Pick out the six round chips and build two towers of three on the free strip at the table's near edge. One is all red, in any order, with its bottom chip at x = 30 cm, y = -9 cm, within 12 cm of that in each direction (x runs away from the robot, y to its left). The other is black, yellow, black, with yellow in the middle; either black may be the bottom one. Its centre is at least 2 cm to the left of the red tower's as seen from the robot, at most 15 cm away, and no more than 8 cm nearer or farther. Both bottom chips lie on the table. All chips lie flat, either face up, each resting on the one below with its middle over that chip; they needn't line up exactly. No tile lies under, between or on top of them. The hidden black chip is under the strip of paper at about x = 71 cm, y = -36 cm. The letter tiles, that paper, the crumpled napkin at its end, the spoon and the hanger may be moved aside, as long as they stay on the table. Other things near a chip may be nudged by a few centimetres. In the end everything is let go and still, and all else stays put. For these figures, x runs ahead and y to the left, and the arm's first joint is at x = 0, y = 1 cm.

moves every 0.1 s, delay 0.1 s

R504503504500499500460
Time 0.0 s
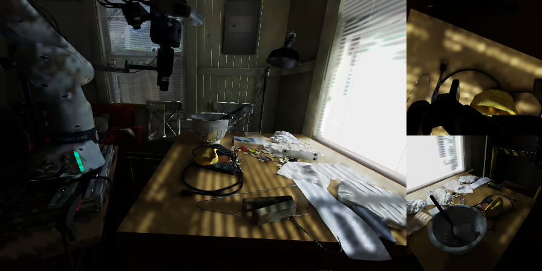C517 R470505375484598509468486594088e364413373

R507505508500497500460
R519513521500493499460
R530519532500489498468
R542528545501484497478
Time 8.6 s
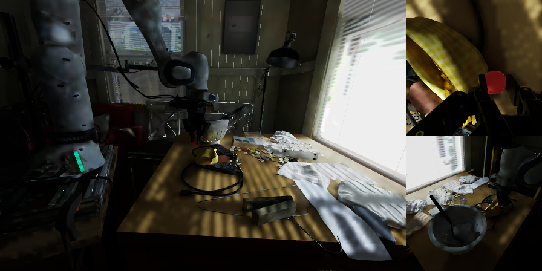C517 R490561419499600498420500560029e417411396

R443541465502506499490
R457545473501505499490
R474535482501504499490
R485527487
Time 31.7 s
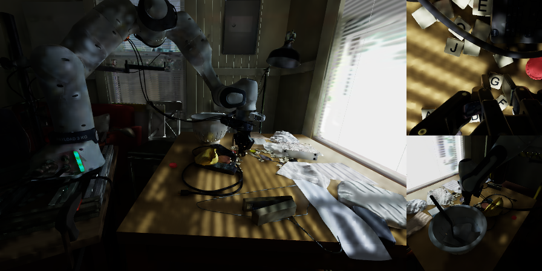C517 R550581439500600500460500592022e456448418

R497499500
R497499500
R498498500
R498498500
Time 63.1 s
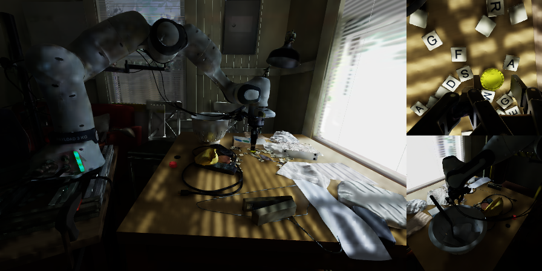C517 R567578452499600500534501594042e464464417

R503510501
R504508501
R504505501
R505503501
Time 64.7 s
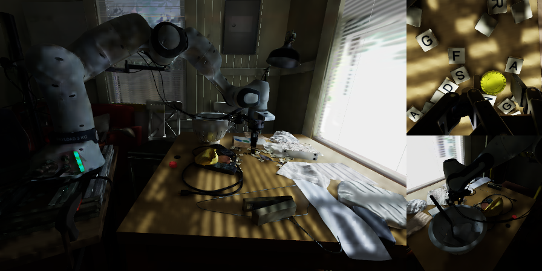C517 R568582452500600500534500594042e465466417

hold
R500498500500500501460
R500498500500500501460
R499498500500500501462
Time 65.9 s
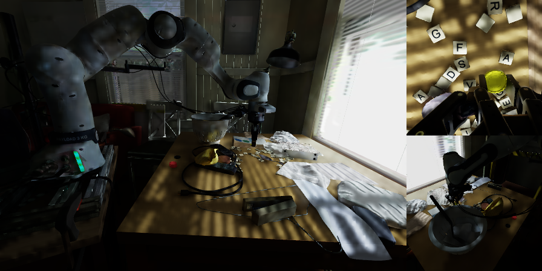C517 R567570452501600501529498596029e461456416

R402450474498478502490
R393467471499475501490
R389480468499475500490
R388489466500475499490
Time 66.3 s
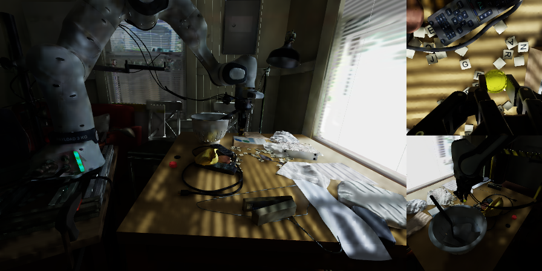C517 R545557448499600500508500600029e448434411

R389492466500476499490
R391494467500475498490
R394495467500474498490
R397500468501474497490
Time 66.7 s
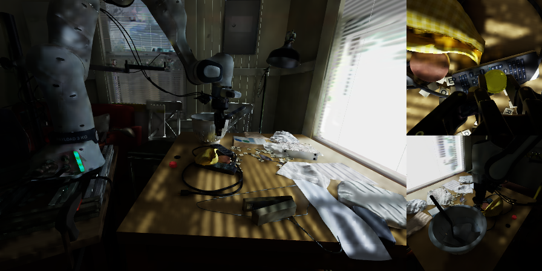C517 R516556441497600499482500598029e432420404

R399505469501475497490
R408520471501481497490
R416532474501487497490
R435541479501491497490
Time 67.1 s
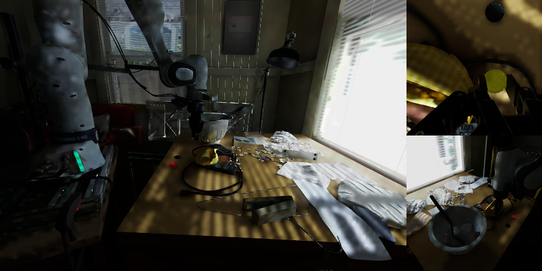C517 R489561435498600499460500592029e420412399

R451545484501494498490
R469535490501496498490
R482527494501497498490
R492518498
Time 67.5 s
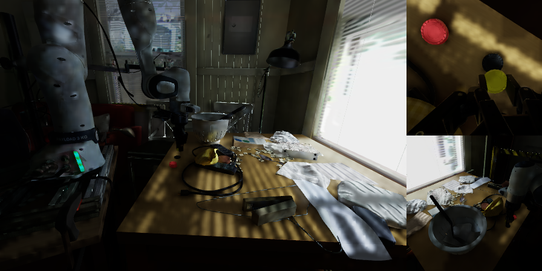C517 R474573431498600499454500589029e420413400

R496512499
R498509499
R498507498
R499505498
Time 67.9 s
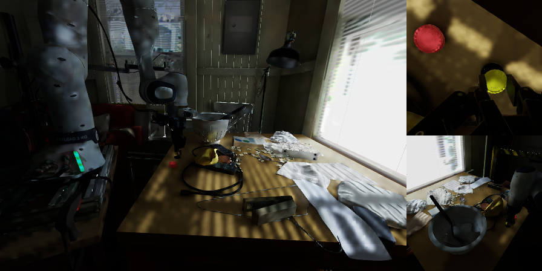C517 R472577431499600500452500588029e424415402

R499503498
R500502498
R500501498
hold
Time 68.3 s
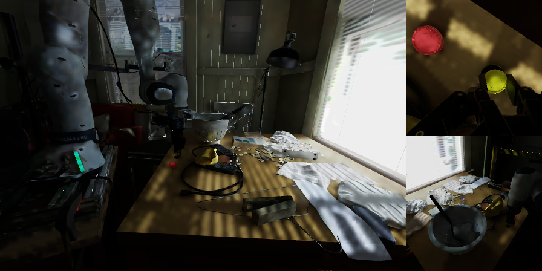C517 R472578431499600500452500588029e425415403

R499500498
R499500498
hold
hold
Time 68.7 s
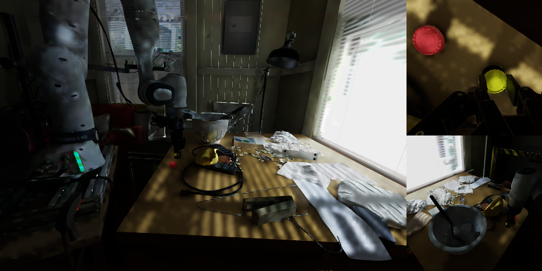C517 R472578430500600500452500587029e425415403

hold
hold
hold
hold
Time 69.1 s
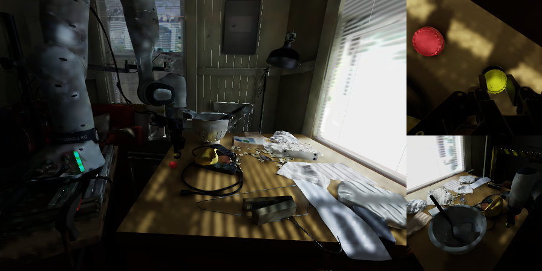C517 R472578430500600500452500588029e425415403

hold
R500500500500500500521
R500501500500500500521
R500500500500500500521
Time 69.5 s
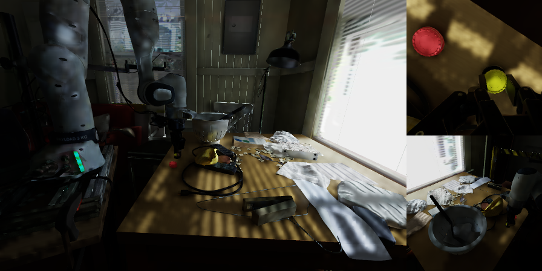C517 R472578430500600500453500588033e425415403

R500499500500500500513
R502493498
R503487497500499500500
R508468491500496500500
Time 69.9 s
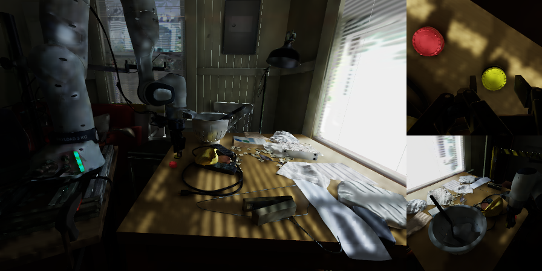C517 R472578430500600500453500588050e424415402

R512451484500494501500
R524439469499490501538
R534432457499488501538
R545442445498486500534
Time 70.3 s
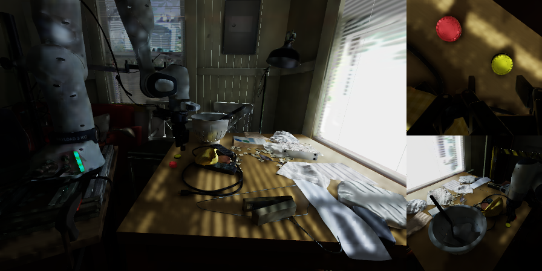C517 R477568426501600499448501585058e417411397

R552455438497485499525
R556473433496485499515
R558487432495485500506
R561496432494485501500
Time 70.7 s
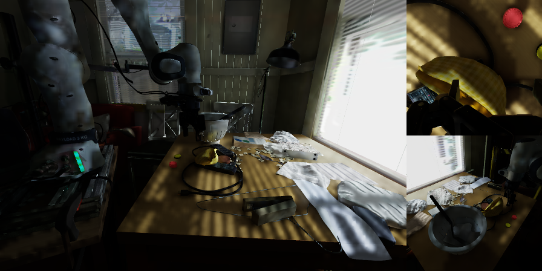C517 R492554408505600498438505578088e409409389

R563502432494485501500
R566506433494485501500
R567507432494485502500
R568508432494485501500
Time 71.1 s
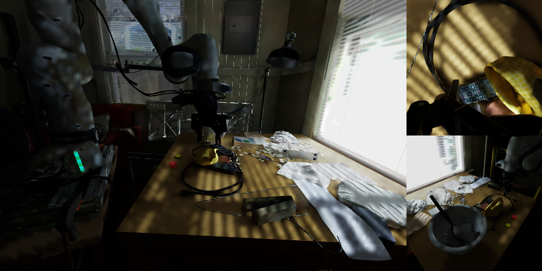C517 R509552387508599493429511570088e417411387

R569508433494485501500
R569508434495486501500
R569508435496486501500
R570508436497486501500
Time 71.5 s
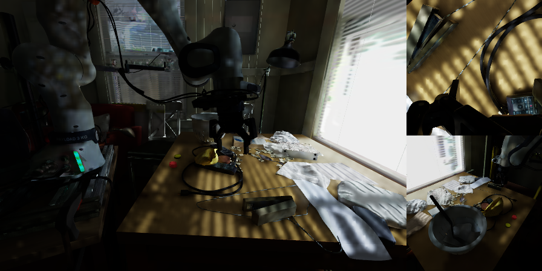C517 R527552366512598488421517559088e429416385

R570509437497486501500
R570509439498486501500
R571510441498487501500
R572511442499486501500
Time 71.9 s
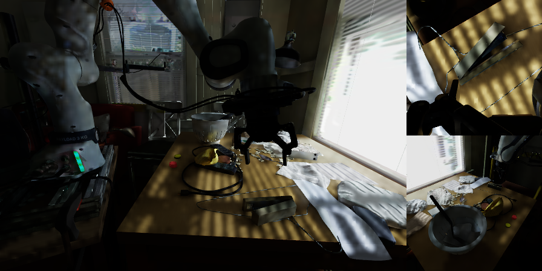C517 R545551344516597483415522547088e441424381

R573512441499486501500
R573518442499485501500
R573523441499484500500
R571537445500484499500
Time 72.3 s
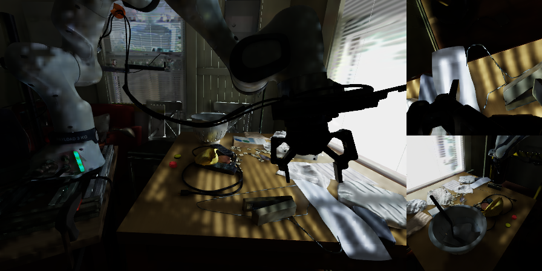C517 R562551324519596479409525534088e452436373

R568549448501485499500
R554563463502488499500
R542571476503490499500
R528562490504493500500
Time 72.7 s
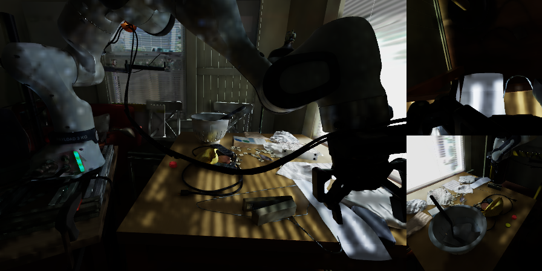C517 R577562307522595477406527520088e462454364

R521548499504495499500
R516528502504496498500
R513514503505497498500
R510506502505498498500
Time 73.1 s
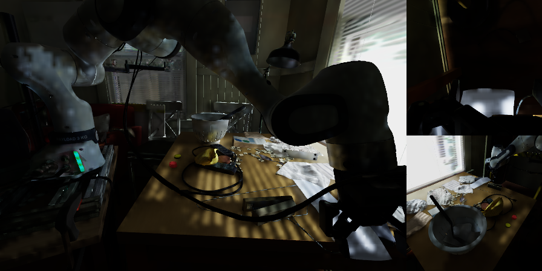C517 R580576305522595477405526516088e467467361

R508504502505498498500
R505505502505499499500
R504507503505499499500
R502507502505499499500
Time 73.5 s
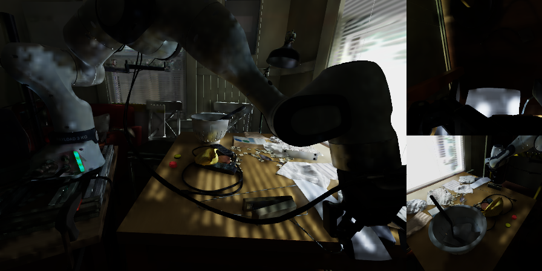C517 R582576305523595478405527516088e467469361

R501506502503499500500
R501503501
hold
R500499503
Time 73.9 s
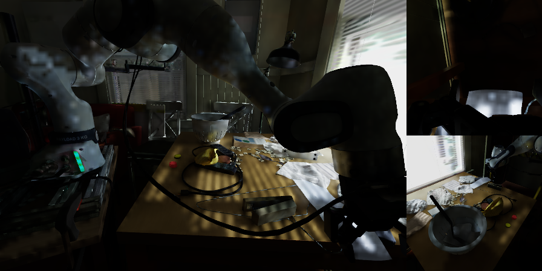C517 R583577305524595481405527516088e467470359

R499498502
R498499501
R498499500
R498499500
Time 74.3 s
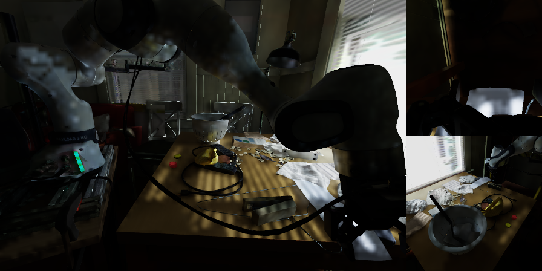C517 R583577306524595482405527516088e467471359

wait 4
R500504498
R502510497
R505515496
R508519495
R508517498
R508513501
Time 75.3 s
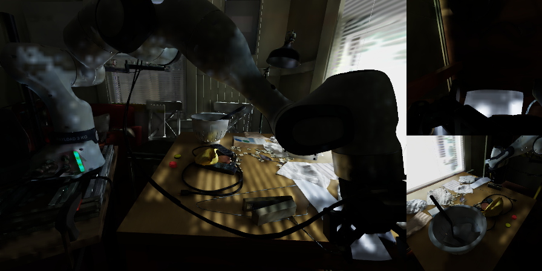C517 R583580306523596482405526516088e467473359

R506508503
R506505505
R505503503
R505503501
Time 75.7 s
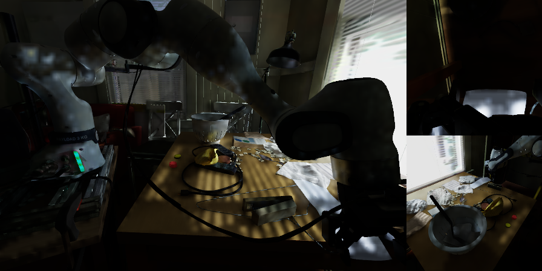C517 R584582307523596482405526515088e468475359

R504503499
R503503498
R503503498
R503503498
R503503498
R503503498
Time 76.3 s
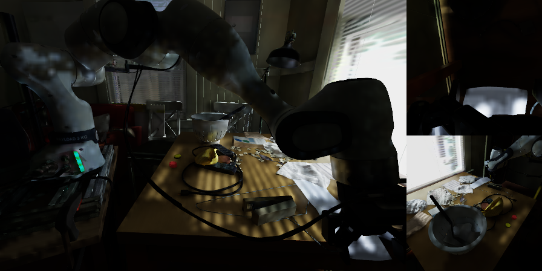C517 R584583308523596482405526515088e468475360

R503502499
R503501499
R502499499
R501499499
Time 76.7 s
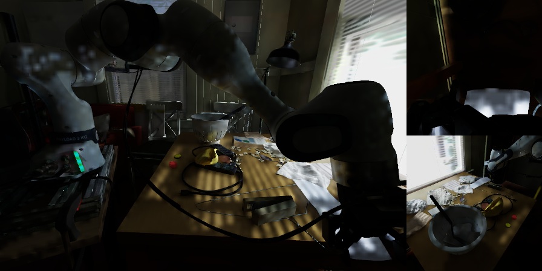C517 R585583308523595482405526516088e468477360

hold
hold
hold
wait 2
R499500500500500500460
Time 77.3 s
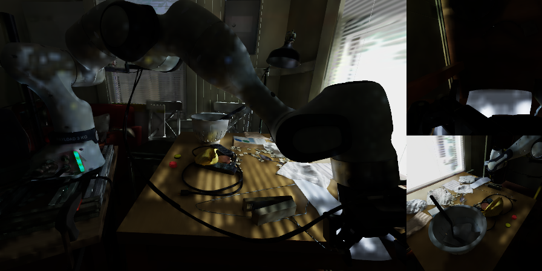C517 R585583307524595481405527516088e468477360

R499500500500500500460
R499500500500500500460
R499500500500500500460
R499500500500500500460
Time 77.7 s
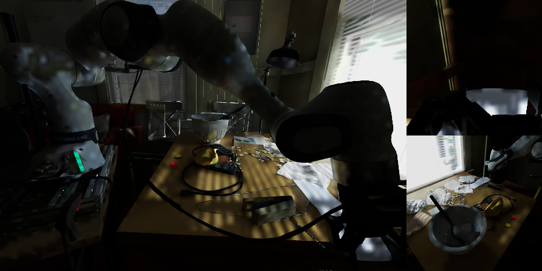C517 R585583307524595481405527516071e468477360

R499500500500500500460
R499500500500500500460
hold
hold
hold
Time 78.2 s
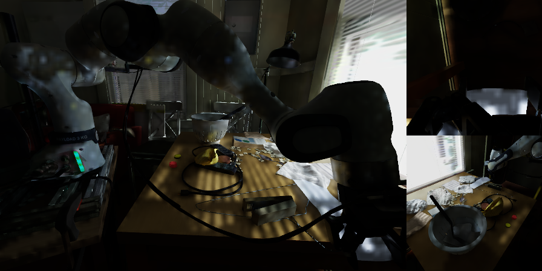C517 R585583307524595481405527516071e468477360

hold
R499496500501500501490
R500492500502499500490
R501483502509496500490
R502474505516493499490
